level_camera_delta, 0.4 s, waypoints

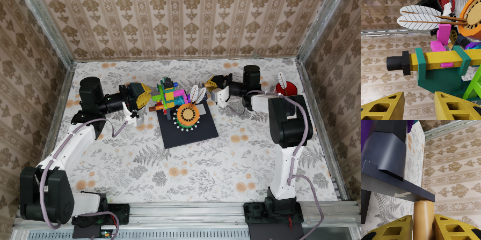R 100 840 650, -88 25 40, -9 -92 37, 18. L -125 687 499, 90 15 42, -14 99 -6, 26. Camera 965, -2 87 50, 100 2 0

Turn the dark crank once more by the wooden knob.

R504526492479502494497 L500500500500500500499
